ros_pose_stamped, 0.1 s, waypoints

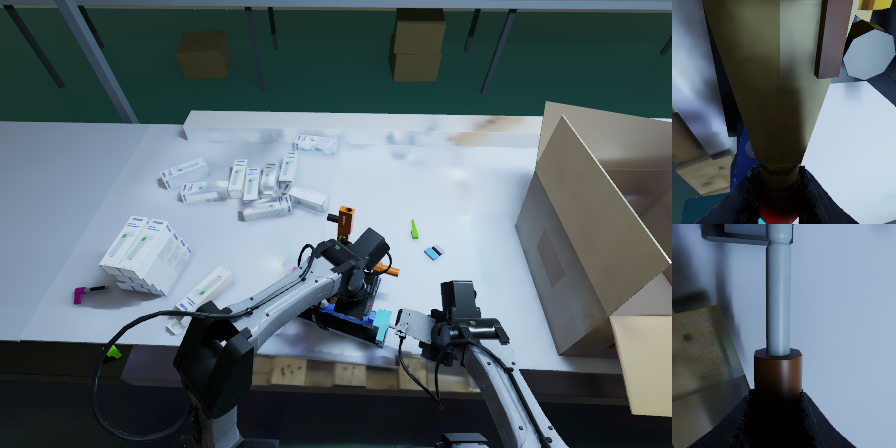R 245 -199 89, 33 14 -93, 92 -29 28, 20. L 298 -50 133, 12 -24 -96, 94 -29 19, 20. Camera -53 -8 872, 62 3 -78, 4 -100 -1
right_pose: {position: {x: 0.2451, y: -0.1991, z: 0.0891}, orientation: {x: 0.783, y: 0.595, z: 0.176, w: 0.045}}
right_gripper: {position: 0.0199}
left_pose: {position: {x: 0.2981, y: -0.0502, z: 0.1326}, orientation: {x: 0.804, y: 0.579, z: -0.022, w: 0.134}}
left_gripper: {position: 0.0203}

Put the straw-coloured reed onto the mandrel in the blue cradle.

right_pose: {position: {x: 0.2451, y: -0.1989, z: 0.0892}, orientation: {x: 0.782, y: 0.595, z: 0.177, w: 0.045}}
right_gripper: {position: 0.0000}
left_pose: {position: {x: 0.2935, y: -0.0462, z: 0.1032}, orientation: {x: 0.807, y: 0.582, z: -0.031, w: 0.098}}
left_gripper: {position: 0.0000}
